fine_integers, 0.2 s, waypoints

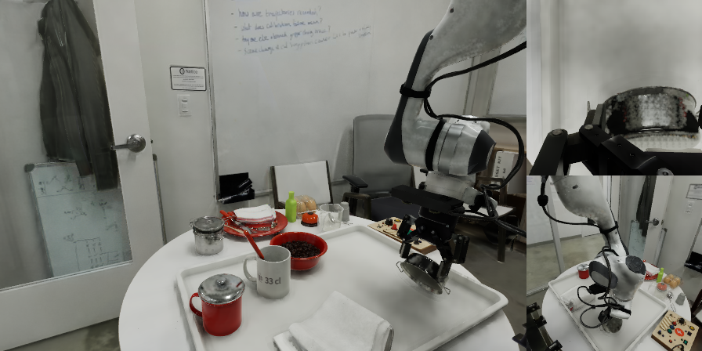R 451 -101 80, 0 29 -96, 100 -5 -1, 82. Camera 127 475 446, 86 -45 -25, -47 -88 -1
45102,-10070,8005,-21103,-20086,-2978,8223

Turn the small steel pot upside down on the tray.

44873,-10006,8336,-22904,-21081,-542,4201
